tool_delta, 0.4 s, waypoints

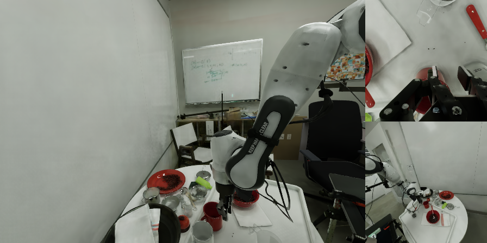R 137 506 475, 3 100 -1, -60 1 -80, 35. Camera 632, -2 24 97, 100 8 0

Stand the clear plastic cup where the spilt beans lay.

R573518492505499529499
